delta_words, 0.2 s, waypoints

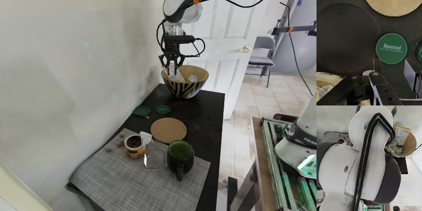R 64 306 760, 0 98 -21, -99 -3 -14, 34. Camera 540, -1 56 83, 100 2 0

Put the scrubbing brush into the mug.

R right 37 down 4 away 78 tipnear 4 cw 9 tipleft 1 open 1
